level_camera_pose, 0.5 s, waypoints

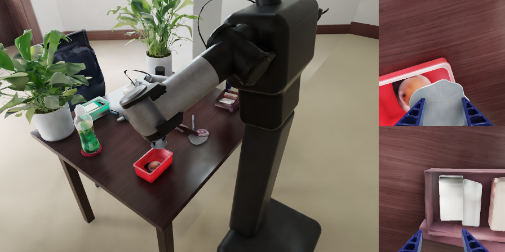R 200 741 1257, -21 98 -8, 45 17 88, 42. L -129 741 844, -9 99 14, 77 -2 63, 40. Camera 843, 0 62 79, 100 0 0
R550685564479598492545517588042 L468685461491599514577498563040

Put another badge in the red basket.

R550685564480598491545517588041 L462683447490599514577499564021
